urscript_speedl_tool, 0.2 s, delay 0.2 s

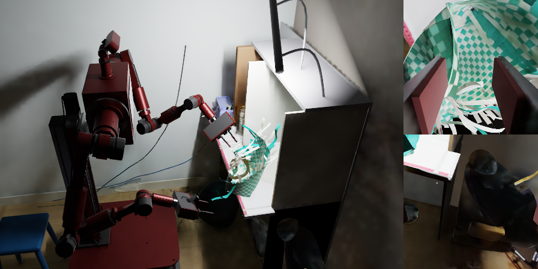R 25 1177 1149, 91 39 13, 24 -27 -93, 92. L 158 1130 1575, 62 60 -51, 77 -60 24, 34. Camera 1291, 0 56 83, 100 0 0

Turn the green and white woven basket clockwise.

speedl(in_tool([0.000, 0.000, 0.000, 0.00, 0.00, 0.00]), a=5) # right
rq_move(1) # right
speedl(in_tool([-0.003, -0.006, -0.003, 0.00, 0.00, 0.00]), a=5) # left
rq_move(161) # left
